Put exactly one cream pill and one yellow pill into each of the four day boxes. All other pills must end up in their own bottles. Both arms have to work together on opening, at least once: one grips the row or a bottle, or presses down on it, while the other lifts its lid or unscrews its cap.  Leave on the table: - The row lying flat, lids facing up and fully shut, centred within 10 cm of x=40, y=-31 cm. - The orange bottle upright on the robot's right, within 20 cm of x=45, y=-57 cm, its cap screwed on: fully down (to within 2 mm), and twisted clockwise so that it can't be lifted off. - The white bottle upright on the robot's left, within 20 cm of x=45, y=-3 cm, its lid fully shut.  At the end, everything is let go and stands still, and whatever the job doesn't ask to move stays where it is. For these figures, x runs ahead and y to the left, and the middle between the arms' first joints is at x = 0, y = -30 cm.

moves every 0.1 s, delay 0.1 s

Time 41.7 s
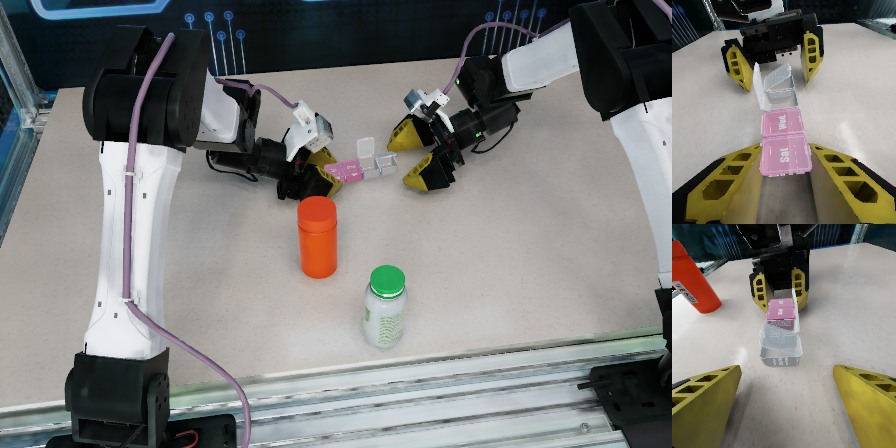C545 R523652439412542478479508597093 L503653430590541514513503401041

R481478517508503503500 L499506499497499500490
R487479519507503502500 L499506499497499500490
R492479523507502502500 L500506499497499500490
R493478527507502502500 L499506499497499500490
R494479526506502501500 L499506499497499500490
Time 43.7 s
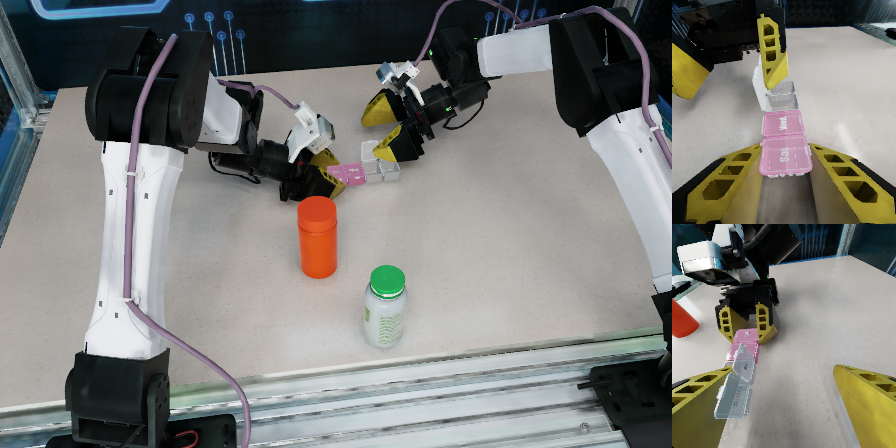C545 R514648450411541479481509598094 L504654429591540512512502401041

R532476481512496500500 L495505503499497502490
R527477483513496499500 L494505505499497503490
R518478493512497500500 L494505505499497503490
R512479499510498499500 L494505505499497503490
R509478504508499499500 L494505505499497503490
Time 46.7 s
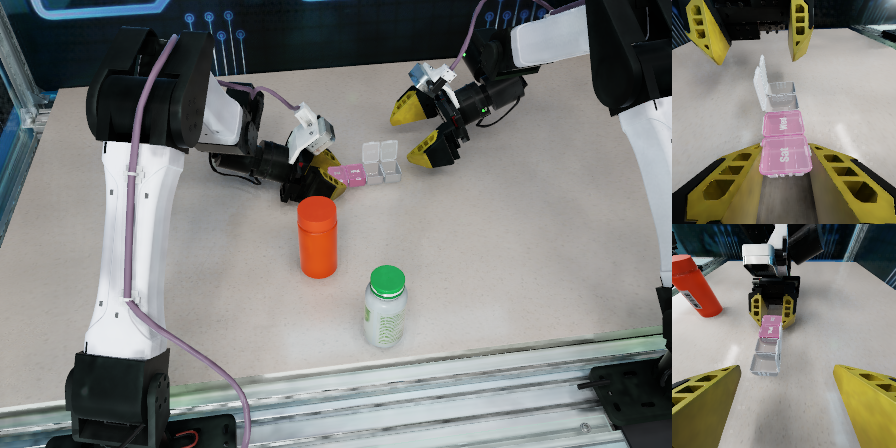C545 R525643443412543480477498597093 L505654429591539511511501401040

R494522491 L494505505499497503490
R491522490502503500500 L494505505499497503490
R486515493504503501500 L494505505499497503490
R481507497506502502500 L494505505499497503490
R479503498505502500500 L494505505499496503490
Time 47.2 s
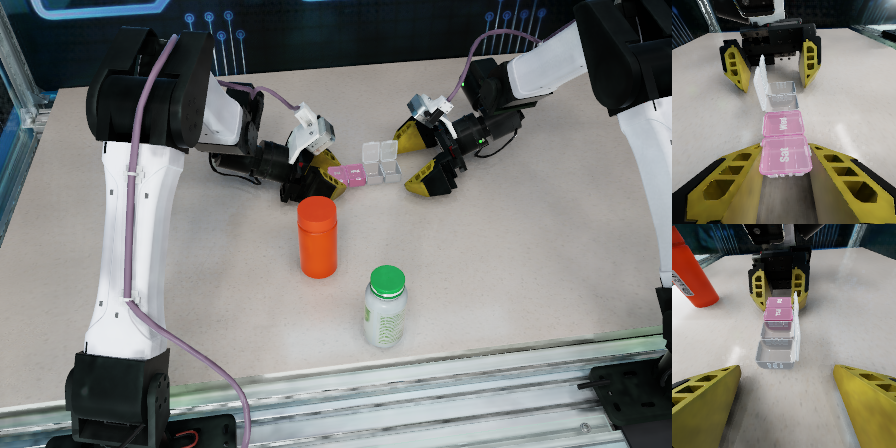C545 R525653438412543481480502598093 L505654429591539511511501401040

R480503498503501499500 L494505505499497503490
R483503497501501497500 L494505505499497503490
R489503498501501497500 L494505505499497503490
R494503497501501497500 L494505505499496503490
R497503497501501497500 L494505505499497503490
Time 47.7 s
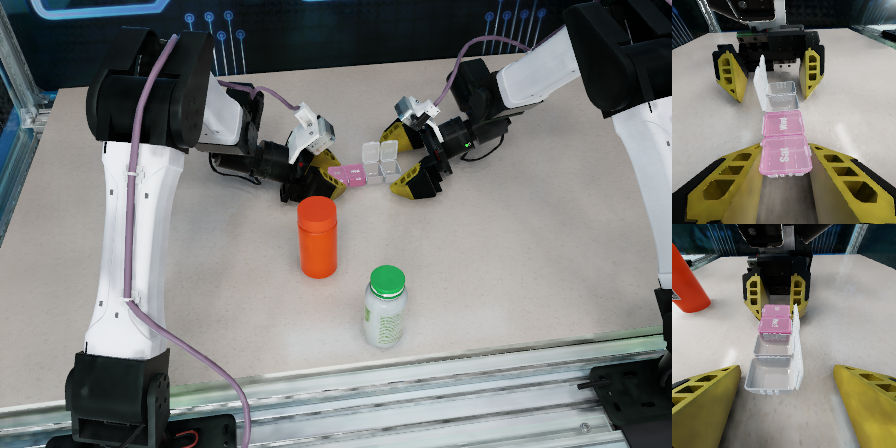C545 R519654438410541483481499598093 L505654429591539511511501401040

R497504497501501497500 L494505505499497503490
R498504497501501497500 L494505505499497503490
R498504497501501496500 L494505505499497503490
R498504496501500496500 L494505505499497503490
R498504496501500496500 L494505505499496503490
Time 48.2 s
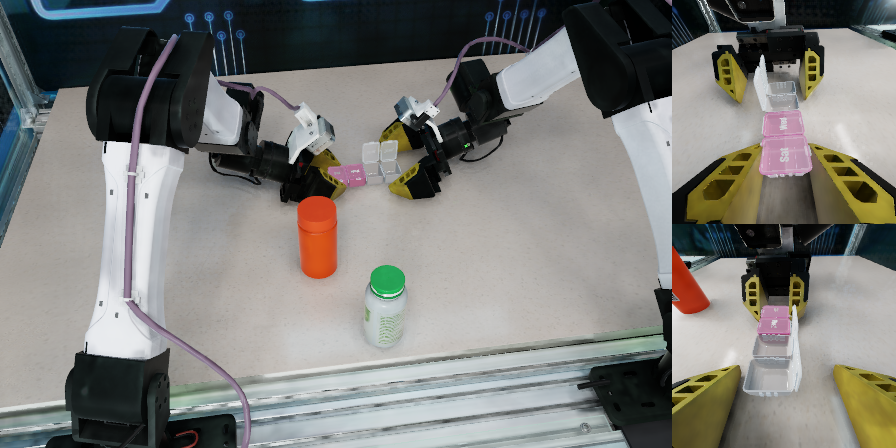C545 R519654438410540483481499598093 L505654429591539511511501401040

R498503497501500496500 L494505505499497503490
R498503497501500497500 L494505505499497503490
R498503497501500497500 L494505505499497503490
R499503498 L494505505499496503490
R499503498 L494505505499497503490
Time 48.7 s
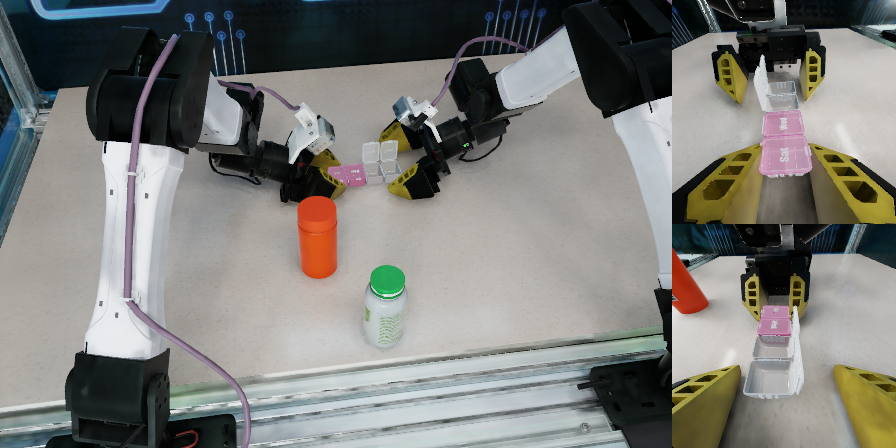C545 R518654438410541484482499598093 L505654429591539511511501401040

R500503499 L494505505499497503490
R500503499 L494505505499497503490
R500503499 L494505505499497503490
R500503497501500499492 L494505505499496503490
R499504495501500499492 L494505505499496503490
R499506493501500499484 L494505505499497503490
R500507493501500499484 L494505505499497503490
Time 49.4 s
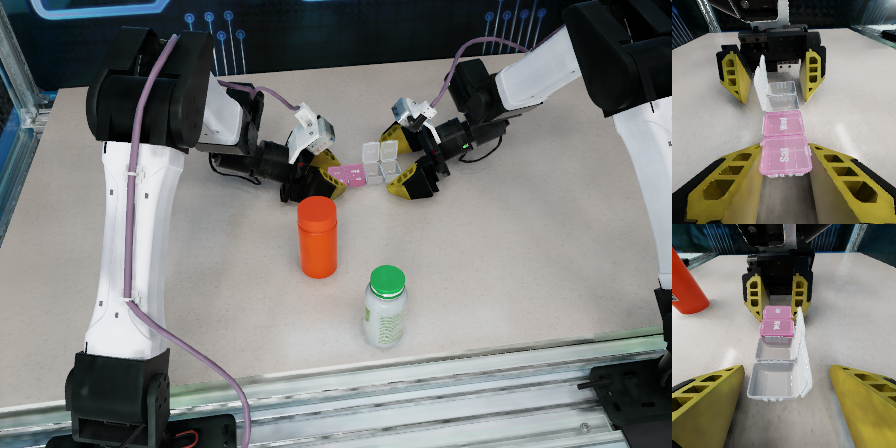C545 R518654437411542484482499598084 L505654429591539511511501401040

R499507493500500499484 L494505505499497503490
R500508494500500499484 L494505505499496503490
R500508496500500498484 L494505505499496503490
R500508497500500498484 L494505505499497503490
R501507499500500498484 L494505505499497503490
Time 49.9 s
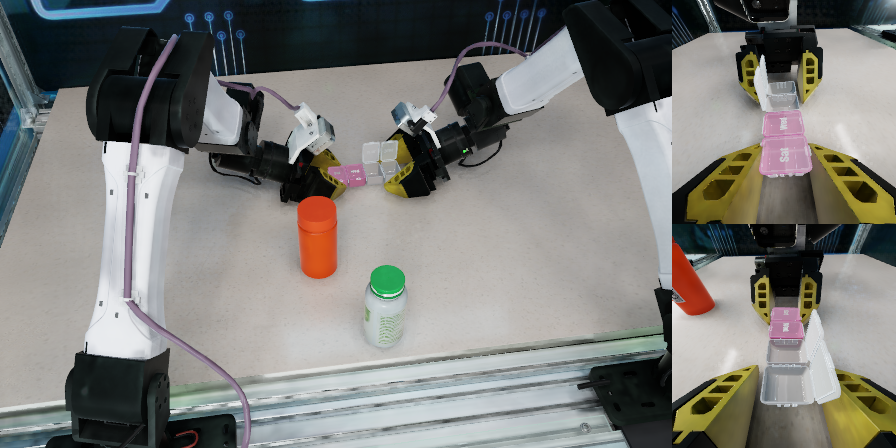C545 R517654434410541483481499598053 L505654429591539511511501401040

R502507500500501498484 L494505505499497503490
R503507501500501498484 L494505505499496503490
R503507501500501498485 L494504506499496503490
R503507500500501498492 L494504506499496503490
R503507500500501498492 L494504506499496503490
